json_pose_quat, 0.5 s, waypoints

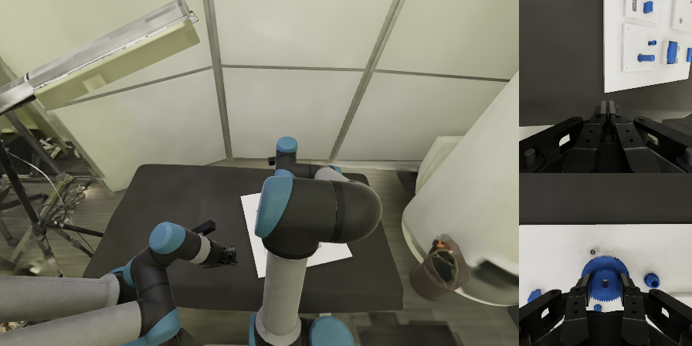R 573 -171 74, 0 0 -100, 21 -98 0, 31. L 232 18 153, 12 -52 -85, 19 -83 53, 1. Camera -89 -55 959, 66 -2 -75, -1 -100 2
{"right": {"position": [0.573, -0.171, 0.074], "rotation": [0.001, -0.994, -0.106, -0.001], "gripper": 0.031}, "left": {"position": [0.232, 0.018, 0.153], "rotation": [0.274, 0.955, 0.108, 0.033], "gripper": 0.001}}

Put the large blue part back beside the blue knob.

{"right": {"position": [0.619, -0.287, 0.056], "rotation": [0.000, -0.994, -0.106, -0.001], "gripper": 0.000}, "left": {"rotation": [0.275, 0.955, 0.109, 0.032], "gripper": 0.000}}
